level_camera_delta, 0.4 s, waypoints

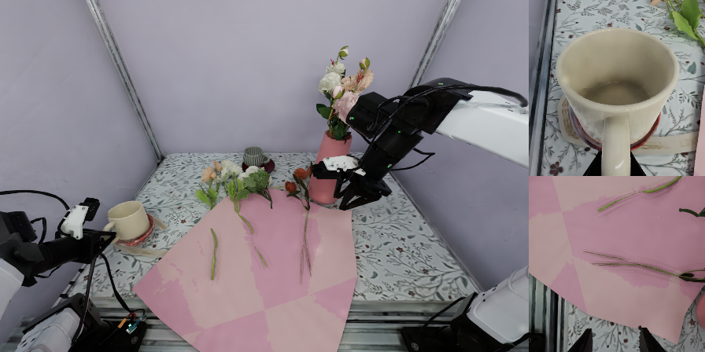R 175 334 309, -40 92 -3, -3 2 100, 37. L -436 464 303, 14 64 76, 99 -2 -17, 15. Camera 579, -1 64 77, 100 1 0

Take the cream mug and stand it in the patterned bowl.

R501499499500499500501 L500514502502501502485
